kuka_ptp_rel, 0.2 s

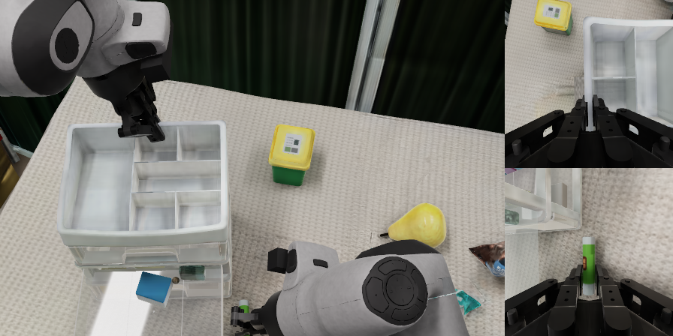R joints -41 48 58 -147 -117 169 63, 290 69 30, 7 49 -87, 22 -86 -47, 14. L joints -53 -22 57 -141 5 132 29, 466 244 237, 7 -24 -97, -97 -25 -1, 5. Camera 10 -2 869, 55 13 -82, 22 -97 0

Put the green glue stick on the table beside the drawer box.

R: PTP_REL {A1 -1.01, A2 -2.93, A3 0.90, A4 -1.21, A5 2.24, A6 2.01, A7 -0.92}
R: GRIP(27.2)
L: GRIP(0.1)
